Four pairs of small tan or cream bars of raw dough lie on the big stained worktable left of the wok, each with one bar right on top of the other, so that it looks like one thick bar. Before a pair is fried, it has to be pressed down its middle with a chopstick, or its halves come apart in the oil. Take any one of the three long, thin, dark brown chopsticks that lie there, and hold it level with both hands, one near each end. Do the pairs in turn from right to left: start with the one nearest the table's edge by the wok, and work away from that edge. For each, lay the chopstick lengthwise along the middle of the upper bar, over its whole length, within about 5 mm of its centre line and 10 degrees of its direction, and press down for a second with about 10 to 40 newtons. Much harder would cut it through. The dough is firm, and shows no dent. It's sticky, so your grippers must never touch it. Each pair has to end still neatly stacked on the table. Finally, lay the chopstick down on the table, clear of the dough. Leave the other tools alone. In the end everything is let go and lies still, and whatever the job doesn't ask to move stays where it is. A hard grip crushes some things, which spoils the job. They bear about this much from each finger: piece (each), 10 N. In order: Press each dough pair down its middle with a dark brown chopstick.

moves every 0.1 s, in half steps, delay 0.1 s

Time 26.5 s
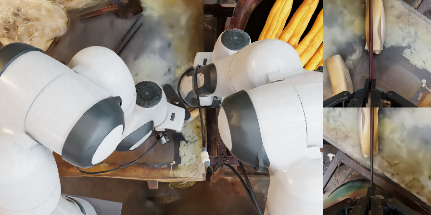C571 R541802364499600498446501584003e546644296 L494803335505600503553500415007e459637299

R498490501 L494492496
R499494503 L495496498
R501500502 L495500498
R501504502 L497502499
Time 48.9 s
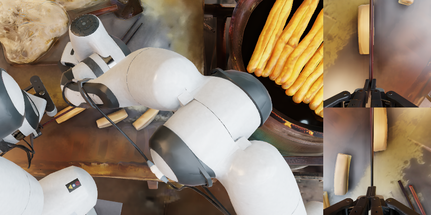C571 R452794366498600494449504586003e517659296 L404797338507600498551495414007e423631292

R486536513505502497496 L482520513505502502493
R491536513505502497496 L484520514504504500493
R495536513505504496496 L490520516
R495530513505504496496 L491516518
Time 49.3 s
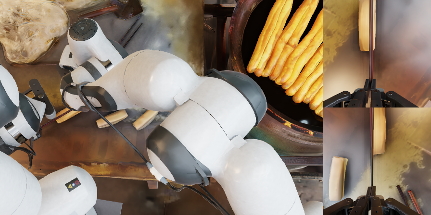C571 R451797366498600495448503586003e516661297 L403800337506600500552497415007e421633295

R496528515505504496496 L491512518
R496526515505504496496 L491510518
R498522514505502496496 L492506517
R498518514505502496496 L492504517
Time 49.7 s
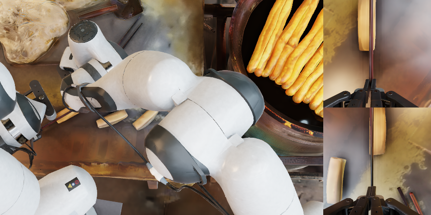C571 R451799366498600495449503586003e516662298 L403802337506600500552497414007e419634298

R498516514505502496496 L492500517
R498514514505504496496 L492500517
R498514514505504496496 L492498517
R499514512505504496496 L492500517
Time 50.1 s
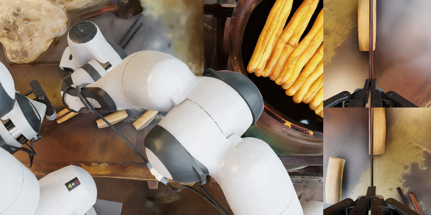C571 R450800366498600496449503586003e515663298 L402802338506600500552497414007e418634298

R500514509 L495500513
R502512508 L497500508
R503508505 L500498504
R502504504
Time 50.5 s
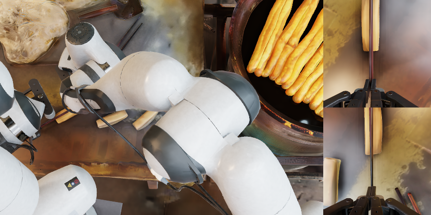C571 R450802367500600497450502587003e514664298 L402802339506600501550497414007e418635299

hold
R502496499
R502496499
R502496499
R502496499
R502496499
R502496499
R502496499
R502496499
R502500499 L499502498
R502504499 L499506498
R502504499 L499506498
R502506499 L499506498
R502506499 L499508498
R502506499 L499508498
R502510499 L499512498
R502514499 L499516498
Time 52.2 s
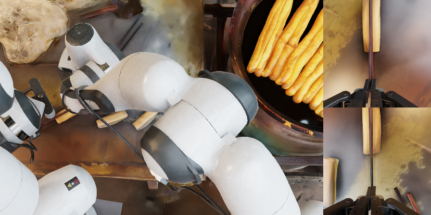C571 R450802368500600498450502587004e514665298 L402802340506600501550498413007e418635299

R502520499 L499522498
R502524499 L499526498
R502526499 L499528498
R503524501 L500526500
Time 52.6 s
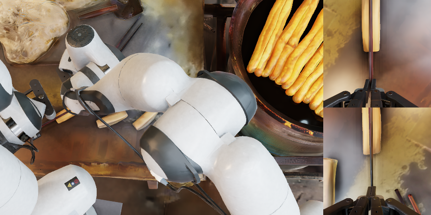C571 R450804368500600498450502587003e513665299 L402804340506600501550498413007e417636301

R503522501 L500526500
R503522501 L499524498
R503520501 L499524498
R503520501 L499524498
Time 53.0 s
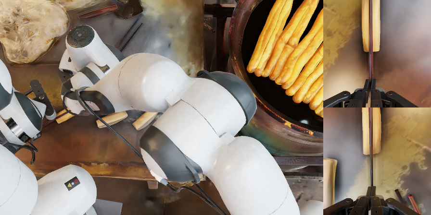C571 R450804368500600498450502587003e513665299 L402804340505600502550499413007e417636301

R503520501 L499524498
R503520501 L499524498
R503520501 L499524498
R503520501 L499524498
R503520501 L499524498
R503520501 L499524498
R503520501 L499524498
R503520501 L499524498
R503520501 L499524498
R503520501 L499524498
R503520501 L499524498
R503490501 L499494498
R503460501 L499462498
R510446507498498501496 L510448502499498498494
R518432511498496501496 L520434504499496498494
R543436526498492501496 L548438513499490498493
R567448540497486499496 L576448518498486501493
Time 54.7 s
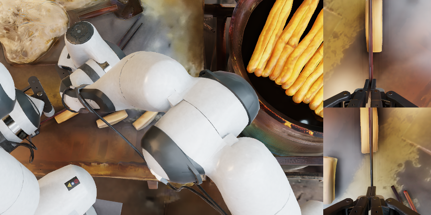C571 R450800370499600499450500587003e515664298 L402800342506600502550499413007e420634297

R573462539496486500496 L584462514498484501493
R582476539496484500496 L593476516498484501493
R582484539496484500496 L595484515497484499493
R580488540496484500496 L595488515496484500493
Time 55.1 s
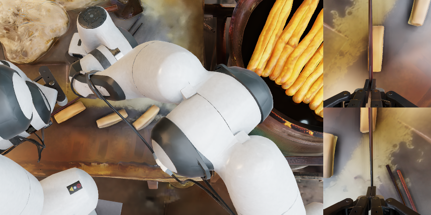C571 R459795378499600500445500583004e519661300 L413795347506600504555500417007e426631294

R579488543496482500496 L596490517496482502493
R579488547496482500496 L596490522498482501493
R578488550496482500496 L593490525498482501493
R574490552496482502496 L592492528498484501493
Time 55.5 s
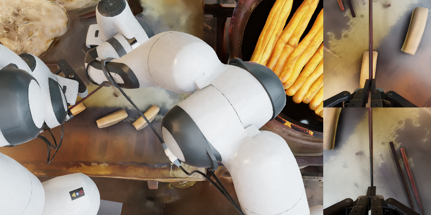C571 R470795385500600499439500579004e524661303 L427795351506600504562499421007e431631295

R572490555496482502496 L593496530498484501493
R570492556496482502496 L591498531496484502494
R569496558496480500496 L591504531496482502494
R567500559496480500496 L591508531495482503493
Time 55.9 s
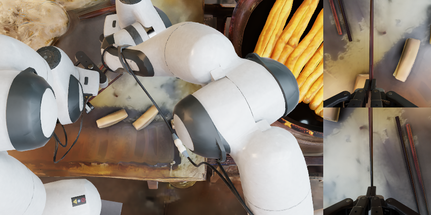C571 R482794393500600500434500575004e529661306 L441793356506600506567500426007e435631295

R563506559495478503496 L589512530495482503493
R561510560495478503496 L589516530494482501493
R561512560495478503496 L587518530494482501493
R558512559495478503496 L587518530493482503493
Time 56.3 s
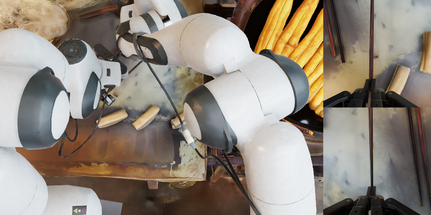C571 R493794402500600500428500570003e534663309 L455793362506600507573501431007e439632298

R556512560495478503496 L585520531493482503493
R555514561497478503496 L586522533493480503493
R555514561497478503496 L586524533494480505493
R548520557497478503496 L579530532494482505493
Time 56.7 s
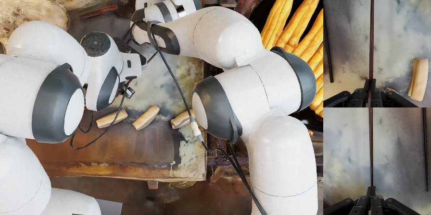C571 R504795410501600500423501564003e539667313 L468794367506600507577500437007e444635303

R541524551495480504496 L570532527494484505493
R532524545495482504496 L557534522494486505493
R516520534495486504496 L538528515494488507493
R505522526495486504496 L525532511494490507493
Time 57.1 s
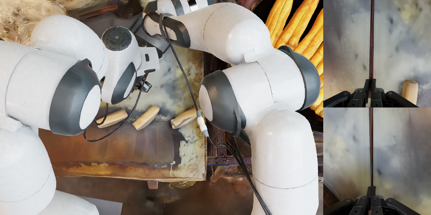C571 R512798416501600500420501560003e542672317 L479797372506600507581499441007e449638308

R498524519495488504496 L515532504494490507493
R496522515495488504496 L512532501494492507493
R494518511495490504496 L508528498494492507493
R493514510496492506496 L505528497496494506493
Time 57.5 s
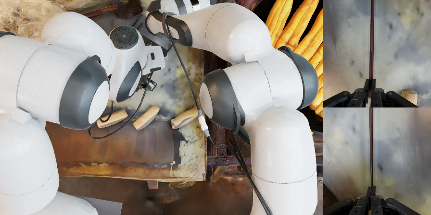C571 R514801419501600499418501558003e543676319 L482800373506600507582499443007e452641311

R491514509498492505496 L505528496496494506493
R490514507498492505496 L502530495496494506493
R488510508498492505496 L502526495496494506493
R488510508498492505496 L500526496498494505493
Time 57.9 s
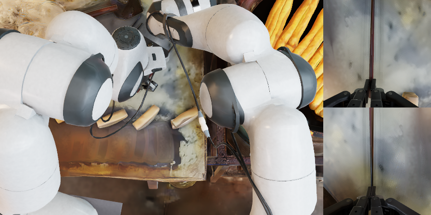C571 R515804419501600499418502558003e543677320 L482803373505600506582499443007e453643313

R486510509498492505496 L501528497498494505493
R486506509498492505496 L501524497498494505493
R486504509498492505496 L501520497498494505493
R486500509498492505496 L501518497498494505493
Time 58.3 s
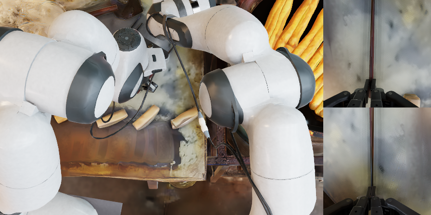C571 R515806419501600498418502558003e543679320 L482804373505600506582499443007e453644314

R488498508498492505496 L500514496498494505493
R488496508498492505496 L502514495498494505493
R487496506498492505496 L502514495498494505493
R489496505498494505496 L502514495497494503493
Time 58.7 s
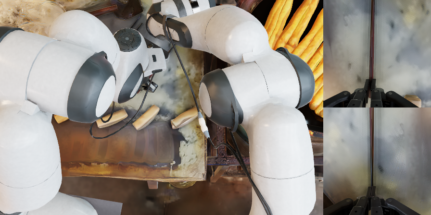C571 R515806419501600498418502557004e543679320 L482805373505600506583500444007e454644315

R493496503498494505496 L501512493497496503493
R494494501 L501510493
R495492498 L499508494
R495492498 L499506494
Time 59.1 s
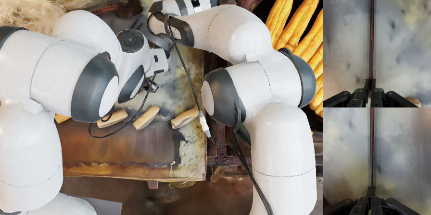C571 R514807420499600498416500555004e544681321 L483806373503600506583501445007e455645315

R497494497 L497502495
R497496497 L497500495
L498498496
L498498496
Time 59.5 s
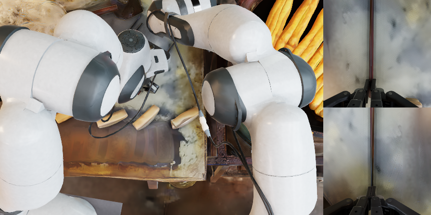C571 R513806420498600497416500554003e544681321 L483807373503600506584501445007e455645315

L501498497
hold
hold
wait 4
R502498499502502499518 L501498497499500498515
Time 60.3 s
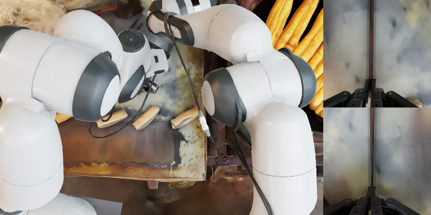C571 R513806420498600497416500554003e544681321 L482807373503600505584501445007e455645315

R502498499502502499518 L501498497499500498515
R502498499502502499518 L501498497499500498515
R495502494500500500507 L507494506503502497505
R486508489 L510494507
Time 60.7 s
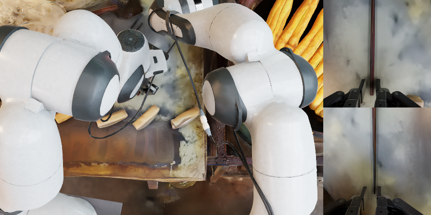C571 R515804421499600499416500555021e544680321 L481807372502600503584500446022e455645316

R483512486 L510494507
R486512489 L510494507
R490508493 L510494507
R496504500 L508494507
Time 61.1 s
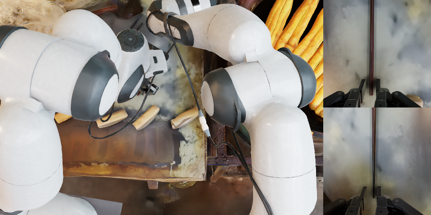C571 R514805420500600498416501554021e544680321 L482807372502600503584500445022e455645316

L506494508
L502494508
R499486503 L500482504
R499472503 L499468503
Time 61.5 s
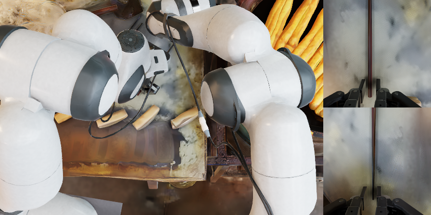C571 R513806419500600498416501554021e544680321 L483807372503600505583500445022e454645315

R501442502500504500508 L499438503500498500508
R500416500498504501508 L499412498498498501508
R502382495498502501527 L497378493498498501528
R502358486496502500520 L496350491498498501521
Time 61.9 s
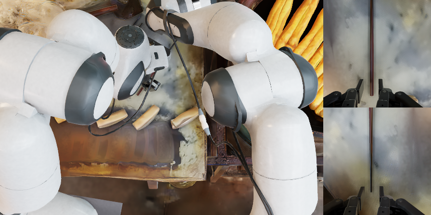C571 R513799422499600500416499554030e544677319 L483801374504600506583500445030e452642311

R502360481494502501529 L494350487498498501530
R503370477494502501516 L494358483498498501516
R503416479494502501510 L495404480497498499510
R503458479 L500446480
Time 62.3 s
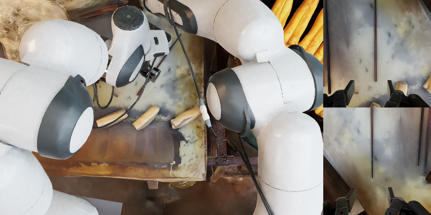C571 R513779422499600500416499555060e545668315 L482781375503600506583501444061e447633298

R504490480 L501480482
R503506483 L505498487495496498500
R502504486 L507502490495496498500
R502500490 L508500494
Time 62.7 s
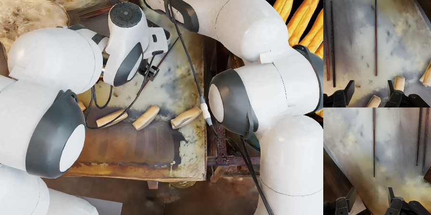C571 R513776421500600499416500555060e545665314 L482777373503600506583501445061e445630292

R501498493 L507500497
R500496496 L506498499
R499496498 L505498502
R498496501 L503498503
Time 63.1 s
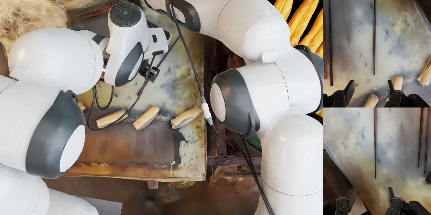C571 R514776420499600498416500555060e546665314 L482777372503600505584500445061e446630292

R498496501 L504498505
R499496503 L504498505
R499496503 L502498504
hold
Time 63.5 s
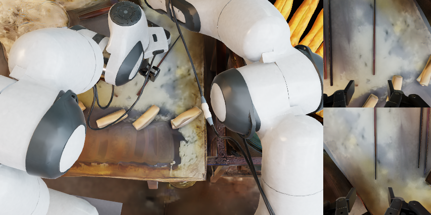C571 R513776419499600498417500555060e546665314 L482776373503600505584500446061e446630292

hold
hold
hold
hold
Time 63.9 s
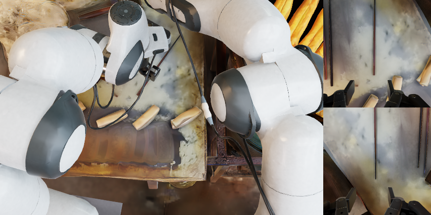C571 R513776419499600498417500555060e546664314 L482776373503600505584500445061e446630292

hold
hold
hold
hold
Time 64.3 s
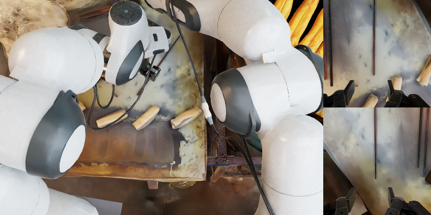C571 R513775420499600498417500555060e546664314 L483776373503600505584500445061e446630292

hold
hold
hold
hold
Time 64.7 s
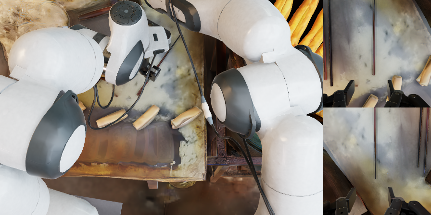C571 R513775420499600498417500555060e546664314 L483776373503600505584500445061e446630292

hold
hold
hold
hold
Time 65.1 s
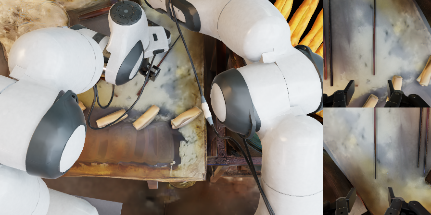C571 R513775420499600498417500555060e546664314 L482776373503600505584500446061e446630292

done
